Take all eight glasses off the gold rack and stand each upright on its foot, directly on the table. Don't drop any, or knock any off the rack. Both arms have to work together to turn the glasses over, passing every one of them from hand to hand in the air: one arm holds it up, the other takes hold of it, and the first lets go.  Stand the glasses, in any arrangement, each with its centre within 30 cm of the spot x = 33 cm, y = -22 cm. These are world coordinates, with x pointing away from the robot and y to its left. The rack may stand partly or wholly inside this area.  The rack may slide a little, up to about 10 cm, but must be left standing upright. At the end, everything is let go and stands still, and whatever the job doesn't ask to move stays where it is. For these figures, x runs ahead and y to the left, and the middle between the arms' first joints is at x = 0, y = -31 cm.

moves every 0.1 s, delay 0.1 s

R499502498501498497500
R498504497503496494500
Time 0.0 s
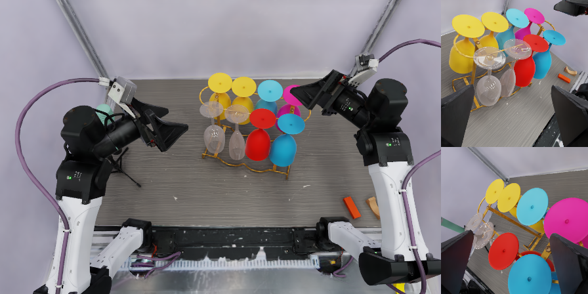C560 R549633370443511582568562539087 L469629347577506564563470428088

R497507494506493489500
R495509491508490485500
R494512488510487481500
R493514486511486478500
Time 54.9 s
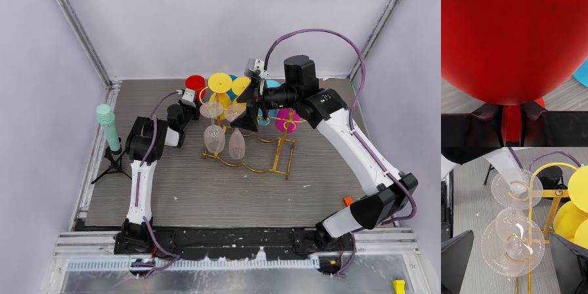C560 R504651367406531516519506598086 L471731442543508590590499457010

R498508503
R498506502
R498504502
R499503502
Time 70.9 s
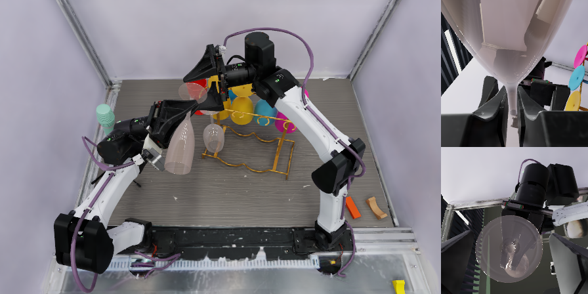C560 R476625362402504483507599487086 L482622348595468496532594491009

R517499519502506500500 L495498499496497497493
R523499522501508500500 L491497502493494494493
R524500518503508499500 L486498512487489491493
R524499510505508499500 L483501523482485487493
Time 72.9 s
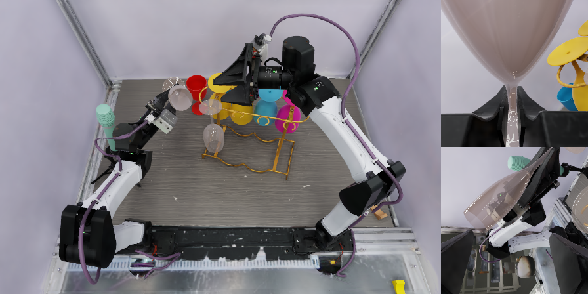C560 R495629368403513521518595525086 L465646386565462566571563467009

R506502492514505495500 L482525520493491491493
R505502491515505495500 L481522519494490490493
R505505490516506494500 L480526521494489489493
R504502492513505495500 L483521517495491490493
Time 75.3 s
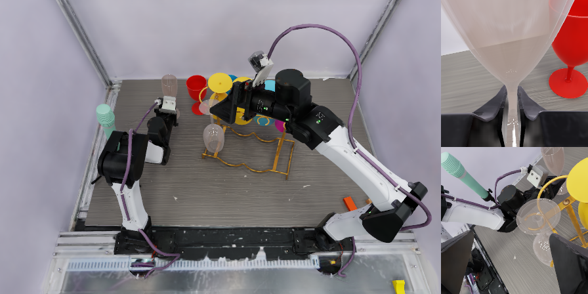C560 R495640365418520553556544570086 L444711423507500600599515493008

R492503512513503490500 L491509518502491490493
R491502513513503490500 L492508517502492490493
R491501513513503490500 L493509520503492490493
R492500512511503491500 L494512517502493491493
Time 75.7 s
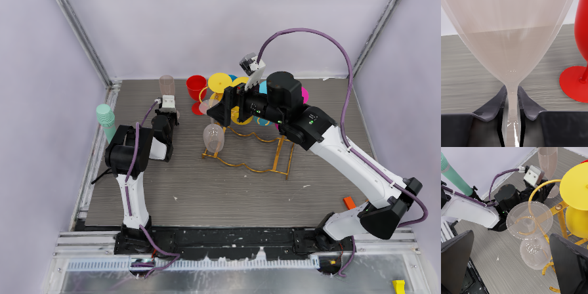C560 R493643367421523556561531573086 L441719428498505600600509501008

R492500512511503492500 L495510512502494492493
R493500511510502492500 L497503509503496493493
R493500510509502492500 L499497509505497494493
R493499509508502493500 L501494509505497495493
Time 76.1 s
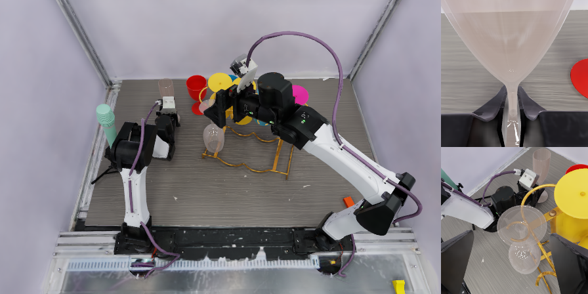C560 R491645370423525559564521574086 L440727429493511599600505506008

R494498508507502494500 L501493508506498495493
R494500507506501494500 L501495506505498496493
R494500507506501494500 L500497504505499496493
R493502507506501494500 L501499504505500497493
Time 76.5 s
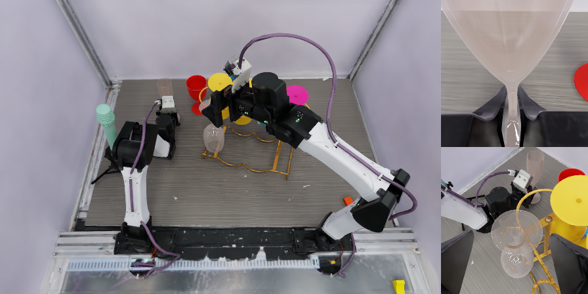C560 R490646372425526561566514574086 L439728431491510599600503509008

R493502505505501494500 L500501503504500497493
R494500504504501496500 L501500503504500497493
R496497503503501497500 L502500502503500498493
R498495502503501499500 L502500501503501498493
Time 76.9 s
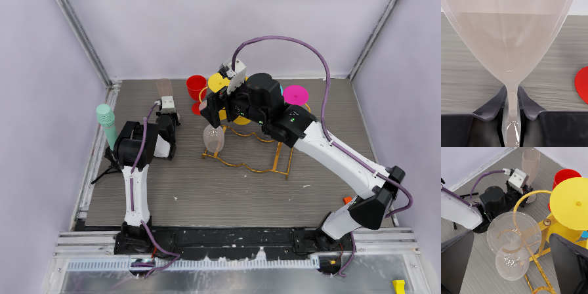C560 R489648373427527562567509574086 L439728431491508599600503509008

R498495501 L502500501502501498493
R497496500 L501500501502500498493
R497496500 L502500501
R498496501 L502500501
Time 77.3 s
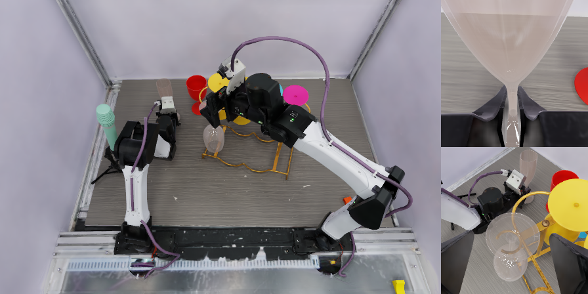C560 R489647373427527563567507574086 L439728431490507599600502509008

R499498501
hold
hold
hold
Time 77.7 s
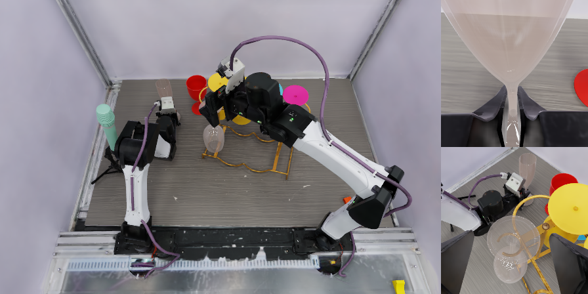C560 R489647374427526564567507574086 L439728431490506599600501510008

R497502506
R494502513499501499500
R494509513498501498500
R497514511497501497500
R501519506497501496500
R503517504497501497500
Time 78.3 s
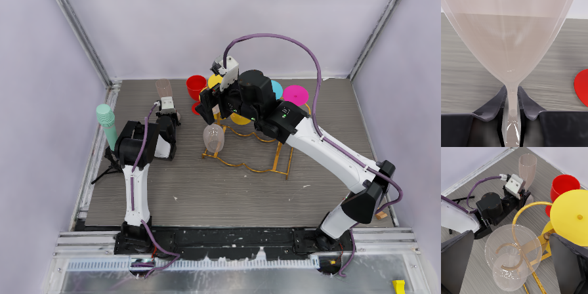C560 R485648376428528563567507574086 L439728431490506599600501510008

R504518503497501497500
R504521503496501496500
R504522503496501496500
R504519503497501496500
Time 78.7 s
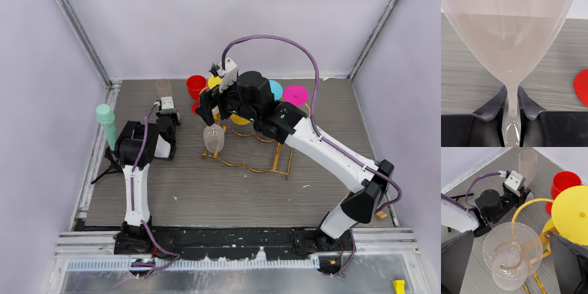C560 R485650376428529563567507574086 L439728431490506599600501510008

R503516501497500497500
R502513500497500498500
R502512501498500498500
R502512501498500498500
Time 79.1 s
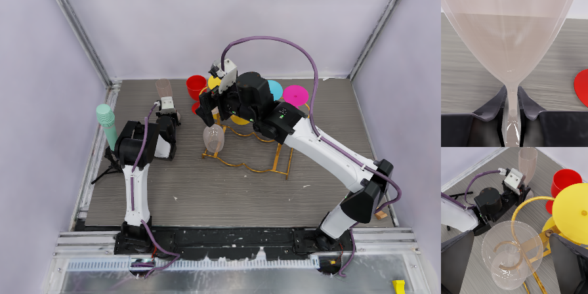C560 R485651376428530563567506574086 L439728431490506599600501510008

R503512501498500498500
R503512502498500498500
R503511502498500498500
R502508501
R502504501
R502503501
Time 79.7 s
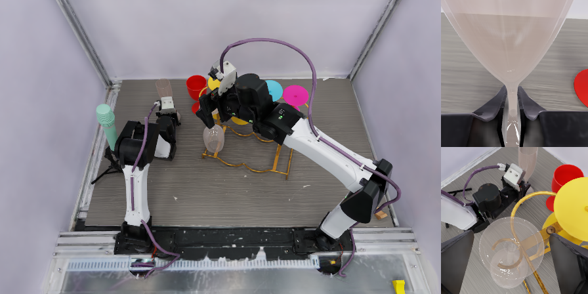C560 R486654376429532563567506574086 L439728431490506599600501510008

R502502501
hold
R500498500
R500497499
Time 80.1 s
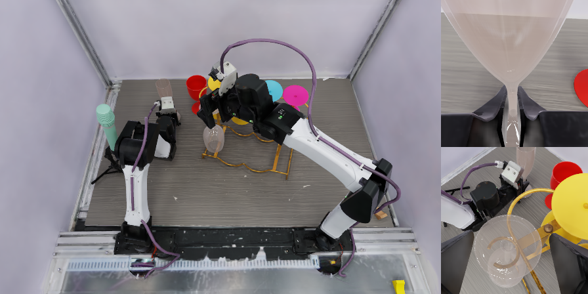C560 R486655377429533562568506573086 L439728431490506599600501510008

R500498499
R500498499
R500498499
R500498499
R500498500
R500498500
R500498500
R500498500
R500498500
R500498500
hold
R500498500
hold
R500498500500500500460
R500498500500500500460
R499498499500500500460
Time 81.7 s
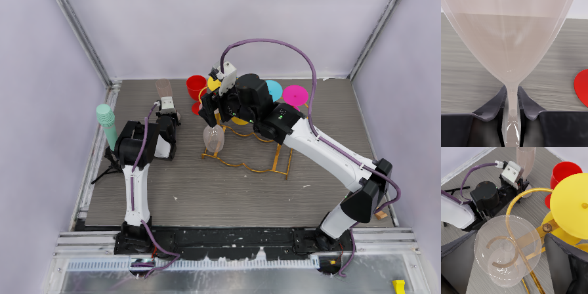C560 R486655377429532563568506573068 L439728431490506599600501510008

R500499499500500500460
R500499499500500500460
R500499499500500500460
hold
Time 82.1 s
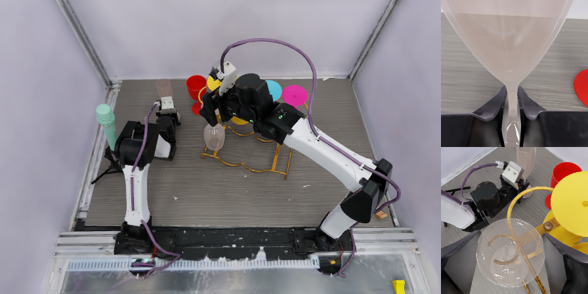C560 R486655377429533563568506573069 L439728431490506599600501510008

hold
R498481497503500504490
R495463494506499507490
R496464490506498507490
R496473487504498505490
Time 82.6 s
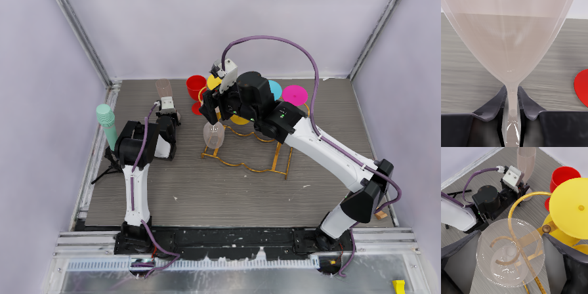C560 R486648377428528563567506574069 L439728431490506599600501510008

R498489486502498503490
R499492486501498502490
R500491486501498502490
R501492485501498502490
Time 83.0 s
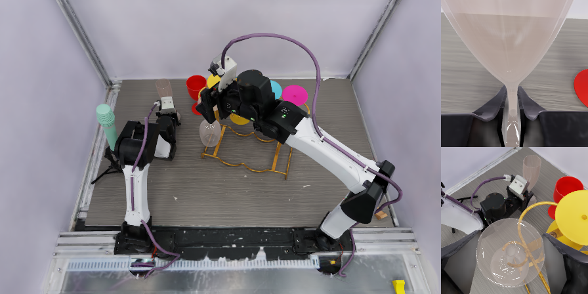C560 R484647374426527562565506575069 L439728431490506599600501510008

R500494486
R500496487501498501490
R501498489
R502500492
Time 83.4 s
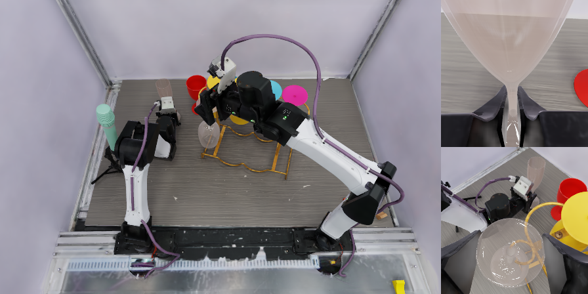C560 R483646372425526561564506576069 L439728431490506599600501510008

R502500493
R503499493
R503498493
R503498493
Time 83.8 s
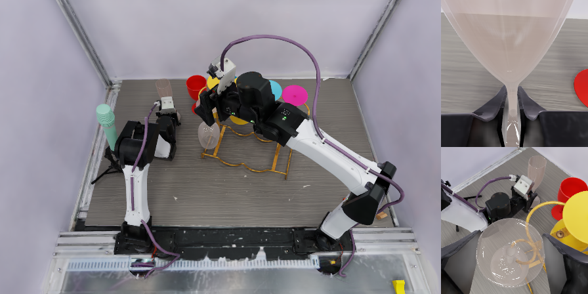C560 R483647372425527560564506577069 L439728431490506599600501510008

R502497494
R501496496
R500498499
hold
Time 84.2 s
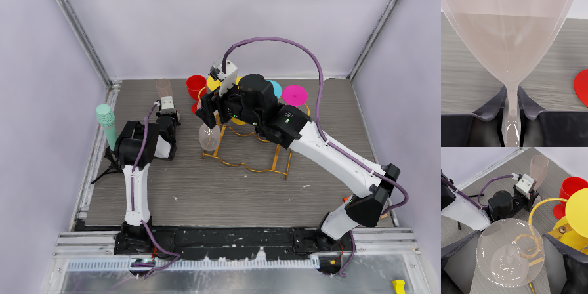C560 R484645370424526560563506577069 L439728431490506599600501510008

R499501502
R499500502
R499499502
R499499502
R499499502
R499499502
R499499501
R499499501
hold
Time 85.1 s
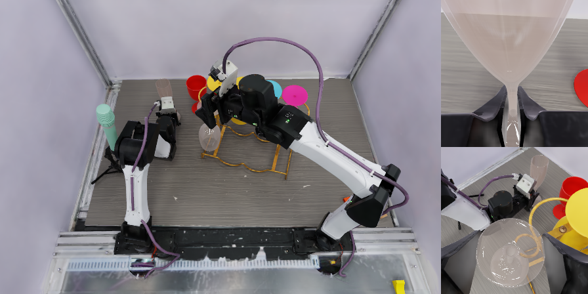C560 R484646370424526560563506577069 L439728431490506599600501510008

hold
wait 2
R493500499500499500490 L500500500500500500538
R487498497500498501490 L500500500500500500538
R487497491500496501490 L500498498500500500533
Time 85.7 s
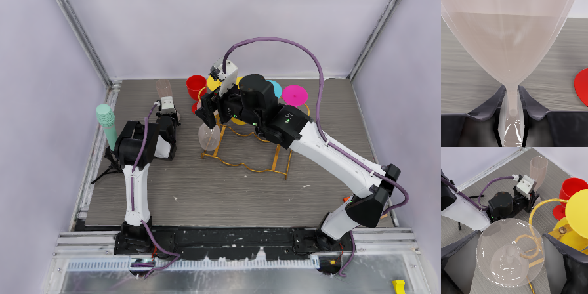C560 R484645370424526560563506577069 L439729431490508599600501510043

R489497484500496501490 L501493498
R492495481499495502490 L501486491
R494493480498496503490 L501480485
R495491481495496505490 L503475473503501499500
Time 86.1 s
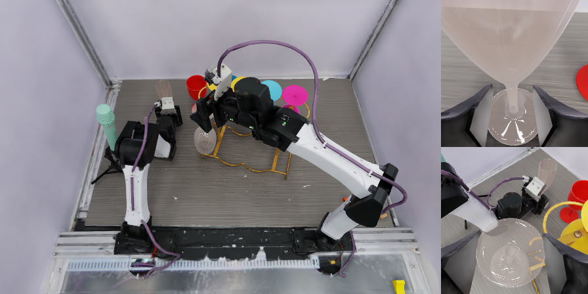C560 R480645365421525556559507580069 L439730430490510599600502510045

R497488481493496507490 L504468466504501499500
R498486482490495509490 L506465462505501499500
R498483481488494510490 L507466462504500499500
R497481481486493511490 L506466463506502500500
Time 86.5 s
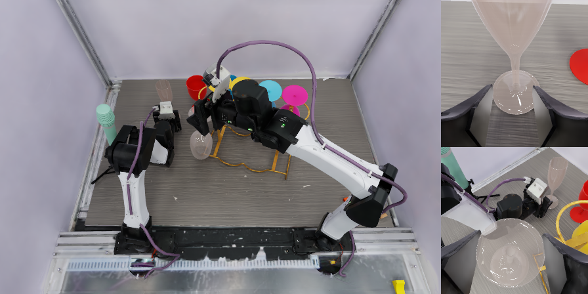C560 R478645362419525553557515581069 L440725419492512599600502508045

R498480483484492512490 L503467464508504502500
R498483486482492511490 L501466465510508505500
R498489488479492510490 L501463466513512507500
R498492491477492509490 L503455468516516510500
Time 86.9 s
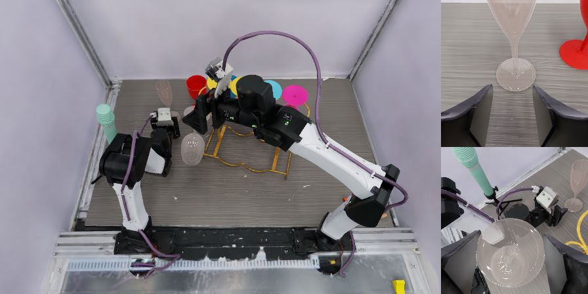C560 R476638359413520545549531582069 L441720408497510599600504503045

R495497492475491508490 L503448469519518512500
R493502494474491507490 L503444469522519513500
R492505494472490507490 L505443468523520514500
R494507494478492504490 L507456476518516511500
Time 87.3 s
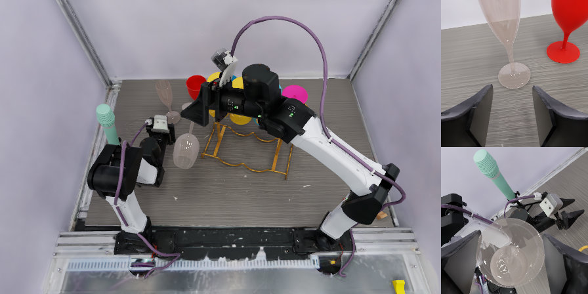C560 R475634358408518536540550577069 L440709400512498599598513488045

R495504494478492504490 L508456476518516512500
R496500495478492505490 L509455473518517513500
R497500496481493504490 L507463474516514512500
R498501498479493504490 L508459471517514512500
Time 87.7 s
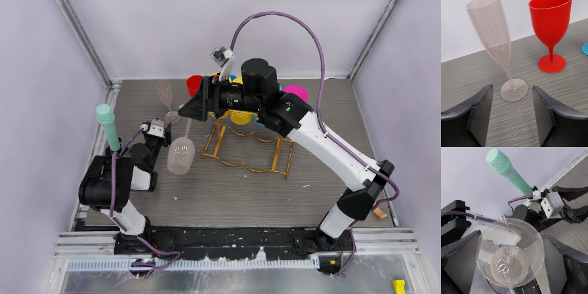C560 R474633358405517528532564570069 L441698394526486596595524478045

R496501498478492504490 L510460470518515512500
R496500498480492503490 L508467471515513511500
R497500499479492503490 L509465469517512511500
R498500498479491504490 L512464467517513512500
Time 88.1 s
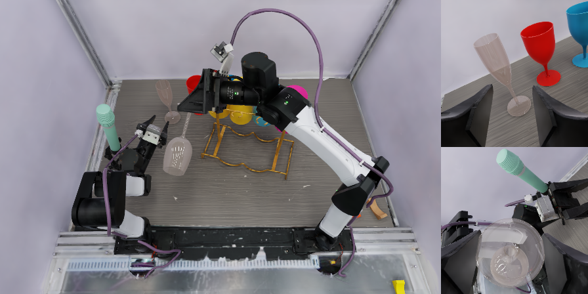C560 R472632358403515521525575561069 L443687388539476589589535471045

R499501498480492503490 L511469469516511511500
R498500499479492503490 L510466467517511512500
R497497500480492504490 L511468467517510512500
R497495500481492504490 L510473469515509511500
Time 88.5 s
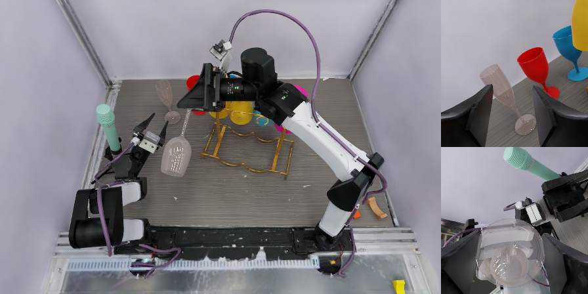C560 R472632359402515513519585549069 L446675380551466579582547468045

R498495500481492504490 L512472467515509511500
R498494501481491504490 L512472467515509512500
R499495501482492504490 L511476470514508511500
R499495501482492504490 L512476472514508512500
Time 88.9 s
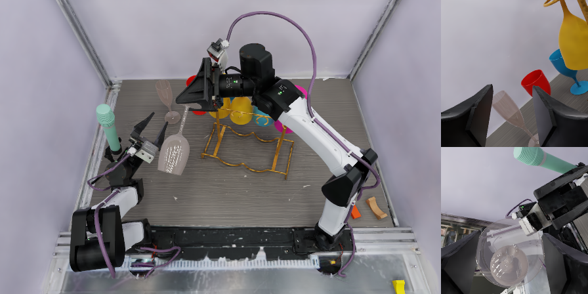C560 R471630359401511505513592537069 L449664371561459568574560470045

R500496501481492503490 L513475474514508512500
R500496501483492503490 L512474476513507511500
R500496502483492502490 L513466475516507512500
R500497503483492502490 L515463475517507512500
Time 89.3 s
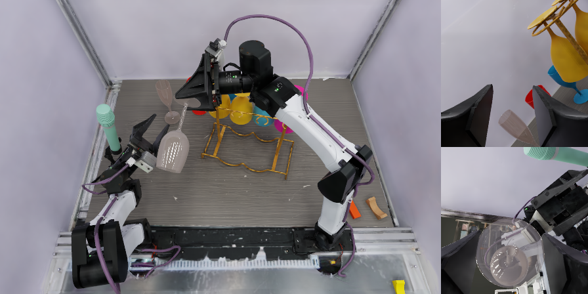C560 R470628360400508499507597525069 L453656363571457557565571473045

R500497503484493501490 L514469480514506510500
R501498503484493501490 L516470482514506510500
R501498503485493501490 L519470484514507510500
R501498502486493500490 L519471486513507509500
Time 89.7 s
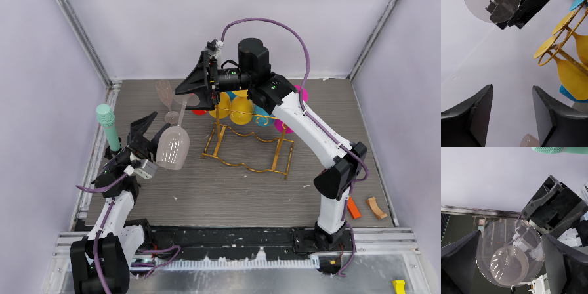C560 R470627360400505493504599514069 L457645357578457545556581481045

R501498503487494500490 L521471487513508509500
R501499503488495499490 L520474489511507508500
R502501503489495499490 L519476491510507507500
R502501504490496499490 L516480494509505506500
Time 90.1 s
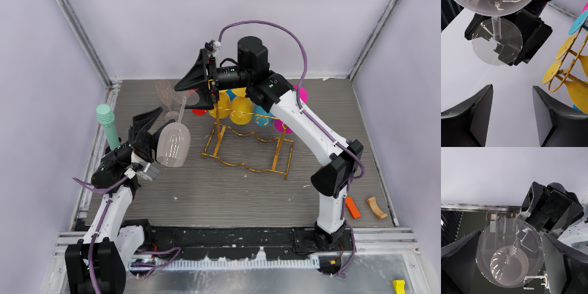C560 R470625360401503489502600507069 L463635352585458531547587489045

R502502504491496499490 L513486498506504505500
R501503504492497499490 L511488499505503504500
R501503504493498498490 L510491502503503503500
R501504505493498498490 L508493503502502502500
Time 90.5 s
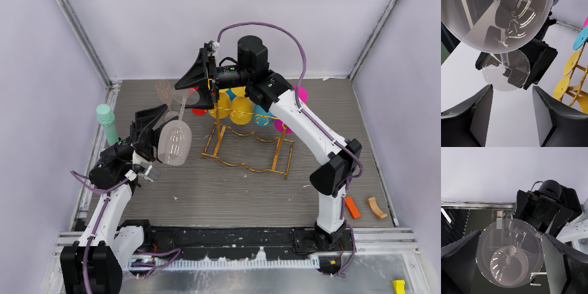C560 R470625360401501487501600503069 L467630349588460523543590495045

R501505505493498498490 L507495504501502501500
R501506505494498498490 L507495504501502501500
R500505503495499498490 L507494503
R500502501497499499490 L506494503501501501500
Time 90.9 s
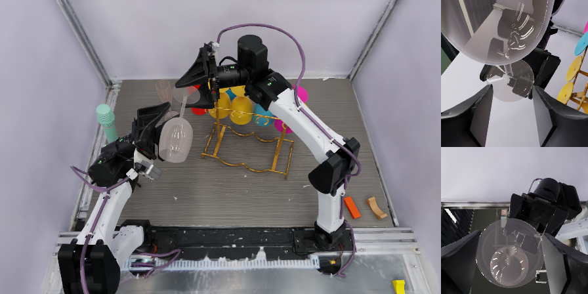C560 R470626362401502485502600498069 L469628349590460520541591496045

L504496503
R501499498 L502498504
L502500504
L501500504
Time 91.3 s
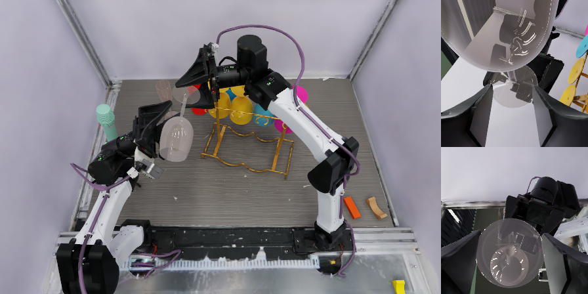C560 R470626362401501484502600497069 L470627349590461519540592497045

L501500503
L501500503
L501500503
L501499503
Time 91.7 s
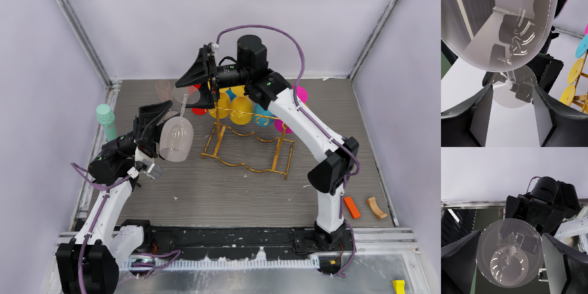C560 R470626362401501484502600497069 L470627349590461519540592496045

L500499502
hold
hold
hold
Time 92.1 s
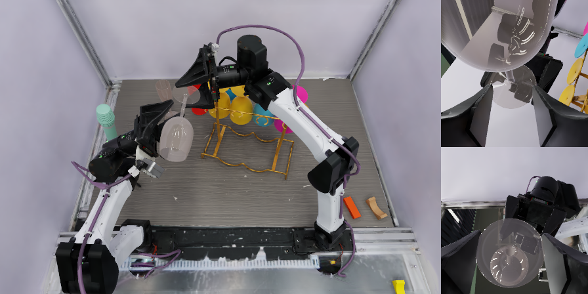C560 R470626362401501484502600497069 L470627350590462519540592496045

L504496500500503499500
L508494499501504499500
L511492499501506499500
L508494498501504499500
L505493497501503499500
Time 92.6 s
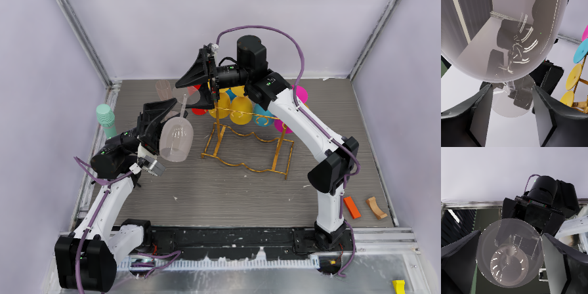C560 R470626362401502484502600496069 L473626351591462515539592494045

L505493496501503499500
L507493497501504499500
L507493496501504499500
L506495497501503499500
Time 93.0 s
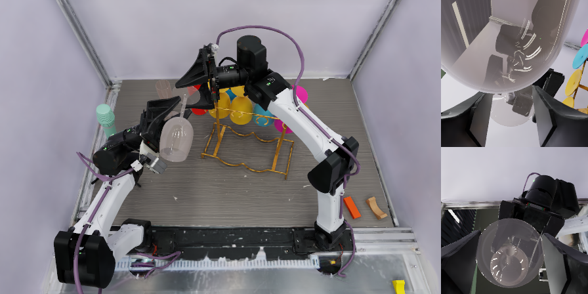C560 R470626362401502484502600496069 L475625351592462512539592492045

L504495497501503499500
L502496497
L501496498
L500497497
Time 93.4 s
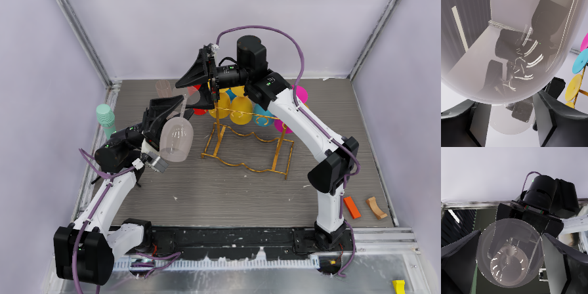C560 R470626362401502484502600496069 L477625351592462510539592492045

L500497497
L500497497
L500497497
L500497497
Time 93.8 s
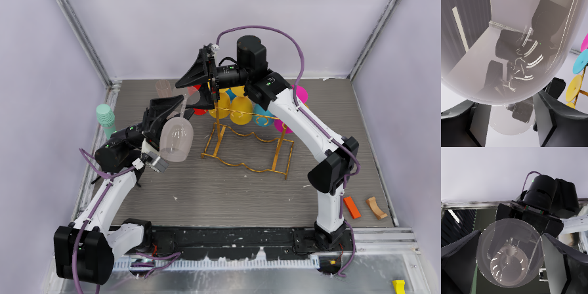C560 R470626362401502484502600496069 L477625351592462510539592492045

L499498498
hold
hold
hold
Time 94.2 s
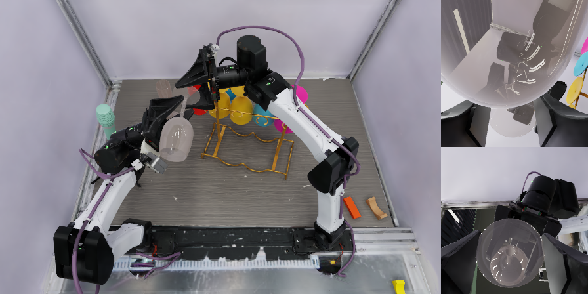C560 R470626362401502484502600496069 L477624350592461509540591492045

hold
hold
L500500501500499500460
L500500501500499500460
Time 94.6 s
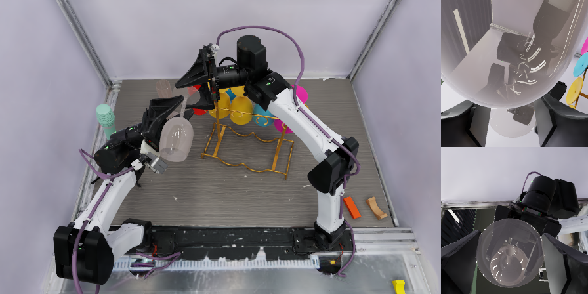C560 R470626362401502484502600496069 L477624350592461509540591492033

L500500501500499500468
L500501501500499500493
L500501501500499500493
L500500500500499500493
